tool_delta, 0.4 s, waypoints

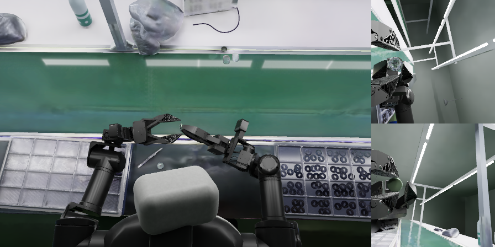R -20 1043 395, -88 -32 35, -27 94 19, 27. L -38 1038 397, 96 -26 4, 10 22 -97, 45. Camera 1245, -1 93 37, 100 1 0

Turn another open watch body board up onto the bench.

R500500500500500500490 L499502499500500499472
